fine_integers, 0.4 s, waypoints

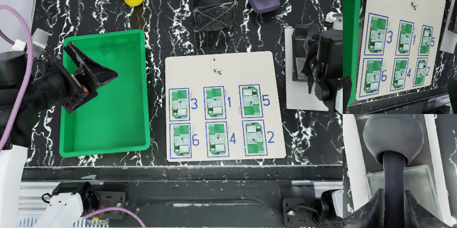R 408 -300 69, 77 -16 -62, -20 -98 0, 17. L 258 228 257, 68 -41 -61, 19 -71 68, 87. Camera 3 11 850, 29 9 -95, 4 -100 -8
40842,-29984,6884,27331,-2770,13307,1675,25781,22767,25673,22921,5779,8161,8702

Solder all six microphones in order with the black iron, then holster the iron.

40140,-29954,7203,27328,-2772,13307,1350,25781,22759,25683,22913,5760,8181,8754
